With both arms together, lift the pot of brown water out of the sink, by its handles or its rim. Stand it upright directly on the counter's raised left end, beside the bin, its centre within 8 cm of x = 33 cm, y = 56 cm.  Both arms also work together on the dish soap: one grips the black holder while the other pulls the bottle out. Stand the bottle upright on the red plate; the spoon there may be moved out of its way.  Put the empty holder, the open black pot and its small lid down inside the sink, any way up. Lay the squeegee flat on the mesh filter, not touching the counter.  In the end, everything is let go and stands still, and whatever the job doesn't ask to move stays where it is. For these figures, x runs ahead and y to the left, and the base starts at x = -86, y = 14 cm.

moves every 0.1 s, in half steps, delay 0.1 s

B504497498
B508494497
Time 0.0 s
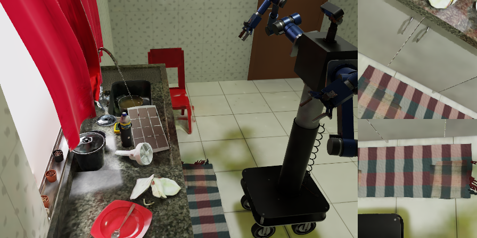C534 R608686768445583488494511599076 L627674519423564491459462583076 E500537

B512492496
B514489495
B515489495
B515488495
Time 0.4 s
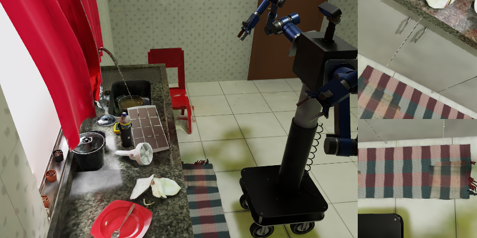C534 R606686771445583488495511599076 L623674521423564491459462583076 E500537

B515488495
B515488495
B516488495
B516488495
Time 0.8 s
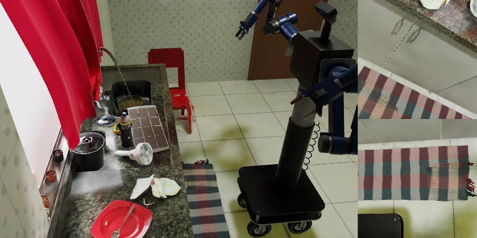C534 R603686774445583489496511599076 L617674525423564492460462584076 E500537

B516488494
B515488495
B515489495
B515489495
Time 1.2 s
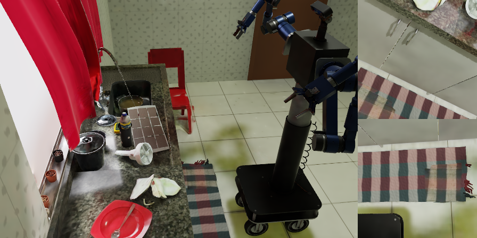C534 R599686778445583489497511599076 L612674528423564493461462584076 E500537

B515489495
B515488494
B515488494
B516488495
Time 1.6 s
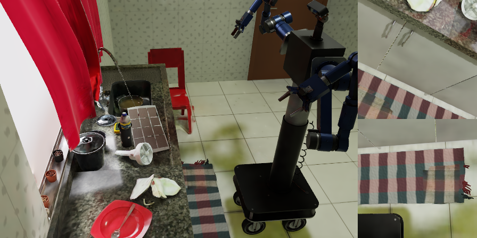C534 R596686781445583490498511599076 L606674531423564493462462584076 E500537

B516488495
B516488495
B515488495
B515488495
